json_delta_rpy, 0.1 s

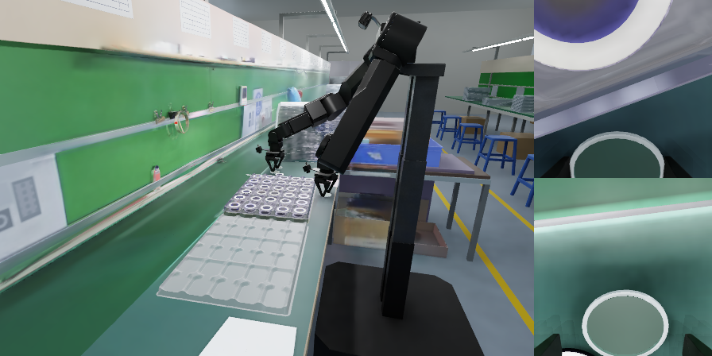R 478 -267 25, 1 1 -100, -13 -99 -1, 61. L 199 -6 12, 1 -1 -100, -34 -94 0, 45. Camera 113 1248 472, 25 -92 -31, -97 -26 0

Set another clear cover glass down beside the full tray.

{"right": {"position": {"x": -0.1, "y": 0.0, "z": -1.8}}, "left": {"grip": 0.42}}
